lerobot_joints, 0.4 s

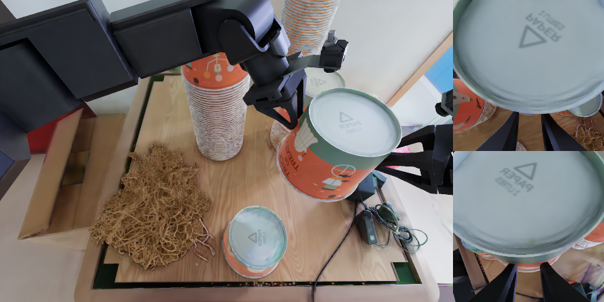R joints -53 89 77 -135 -69 8 26, 377 -223 327, 39 62 -68, 84 -54 -1, 25. L joints 72 -14 -77 87 79 -50 -60, 454 -95 334, -32 -55 -77, -86 50 0, 25. Torso joints 20. Base. Camera 220 24 609, 52 0 -85, 0 -100 0
{"right_j1.pos": -52.7, "right_j2.pos": 88.9, "right_j3.pos": 77.4, "right_j4.pos": -135.3, "right_j5.pos": -69.5, "right_j6.pos": 8.2, "right_j7.pos": 26.2, "right_grip.pos": 25, "left_j1.pos": 71.5, "left_j2.pos": -14.2, "left_j3.pos": -77.3, "left_j4.pos": 86.7, "left_j5.pos": 79.3, "left_j6.pos": -50.4, "left_j7.pos": -60.4, "left_grip.pos": 25, "t1.pos": 20.0, "forward.pos": 0.0, "left.pos": 0.0, "turn_left.pos": 0.0}

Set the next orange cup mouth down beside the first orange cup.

{"right_j1.pos": -46.4, "right_j2.pos": 89.9, "right_j3.pos": 83.9, "right_j4.pos": -135.7, "right_j5.pos": -60.8, "right_j6.pos": 2.1, "right_j7.pos": 18.8, "right_grip.pos": 25, "left_j1.pos": 66.6, "left_j2.pos": -10.4, "left_j3.pos": -77.5, "left_j4.pos": 83.3, "left_j5.pos": 72.6, "left_j6.pos": -54.3, "left_j7.pos": -59.9, "left_grip.pos": 25, "t1.pos": 20.0, "forward.pos": 0.0, "left.pos": 0.0, "turn_left.pos": 0.0}
